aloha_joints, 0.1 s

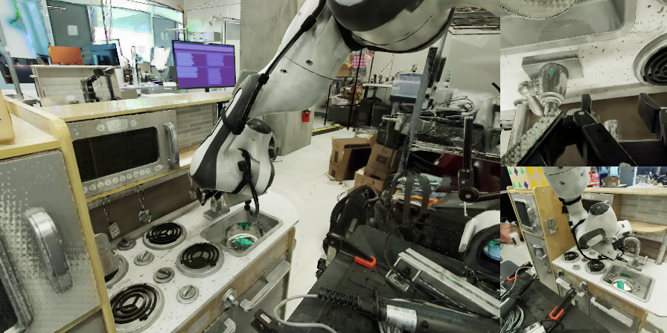R joints -13 62 10 -95 23 193 -29, 758 -100 120, 57 -5 -82, 10 100 1, 47. Camera 191 367 529, 61 -70 -37, -75 -66 3
[-0.223, 1.089, 0.174, -1.651, 0.408, 3.373, -0.511, 0.56]

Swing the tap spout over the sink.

[-0.158, 1.104, 0.114, -1.619, 0.458, 3.386, -0.477, 0.55]
